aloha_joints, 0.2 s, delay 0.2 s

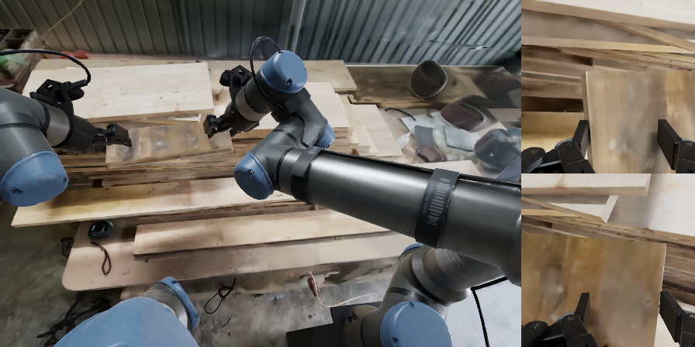R joints -43 -96 -111 -31 92 31, 511 58 335, 34 41 -85, 32 -90 -30, 62. L joints -55 -73 -128 -54 62 23, 475 322 333, 47 -25 -85, 5 -95 30, 62. Camera 25 43 849, 55 -13 -82, -10 -99 9
[-0.967, -1.269, -2.229, -0.934, 1.085, 0.394, 0.71, -0.759, -1.670, -1.942, -0.547, 1.607, 0.545, 0.71]

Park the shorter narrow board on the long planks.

[-1.005, -1.282, -2.283, -0.857, 1.086, 0.375, 0.70, -0.763, -1.660, -2.015, -0.473, 1.604, 0.550, 0.70]
